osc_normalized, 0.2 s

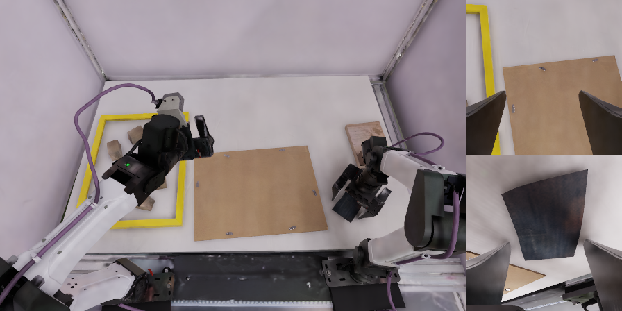R 191 -329 13, -1 0 -100, -72 -69 0, 87. L 323 118 239, 82 -29 -49, -18 -95 27, 87. Camera -98 30 856, 51 -1 -86, -7 -100 -3

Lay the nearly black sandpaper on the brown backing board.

[0.007, -0.008, 0.005, 0.005, 0.008, 0.002, -0.71, 0.000, 0.000, 0.000, 0.000, 0.000, 0.000, -1.00]
